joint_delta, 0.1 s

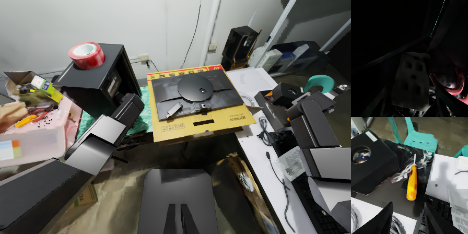R joints -12 36 2 -85 -21 -62 59, 508 -584 197, 31 -67 -67, -90 -43 2, 41. L joints 29 -14 -31 61 52 72 -16, 624 353 60, 41 60 -69, 82 -57 0, 65. Torso joints 12. Base. Camera 218 27 626, 49 0 -87, 1 -100 1

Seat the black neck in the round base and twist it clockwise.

R531500506444465573473501 L500500500502500514492504 B500500500
